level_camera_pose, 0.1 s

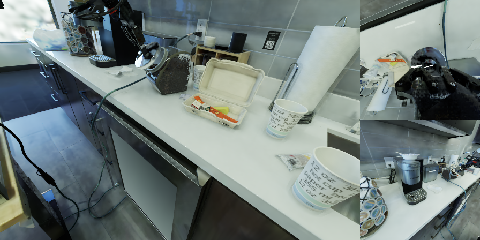R -137 108 621, 41 88 25, -55 2 83, 41. Camera 300, 5 56 83, 100 -9 0
R466527405541588525445502583041

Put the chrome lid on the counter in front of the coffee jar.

R467528395529594519439503579002
